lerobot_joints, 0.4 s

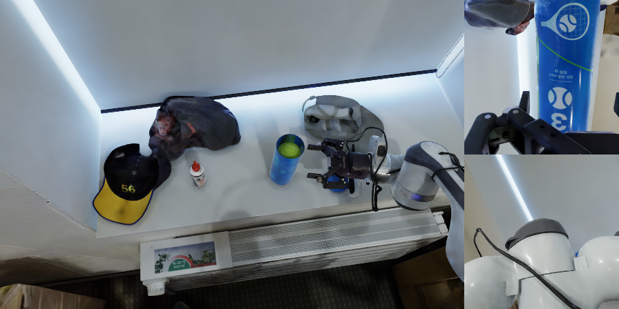R joints -76 85 58 -87 17 101 -123, 592 -72 129, 12 99 1, -99 12 2, 87. Camera 178 139 985, 45 0 -89, -1 -100 -1
{"j1.pos": -75.8, "j2.pos": 84.6, "j3.pos": 58.0, "j4.pos": -86.7, "j5.pos": 17.0, "j6.pos": 100.9, "j7.pos": -122.8, "grip.pos": 100}

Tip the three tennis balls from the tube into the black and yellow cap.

{"j1.pos": -75.3, "j2.pos": 84.0, "j3.pos": 57.9, "j4.pos": -86.0, "j5.pos": 17.5, "j6.pos": 99.9, "j7.pos": -123.5, "grip.pos": 100}
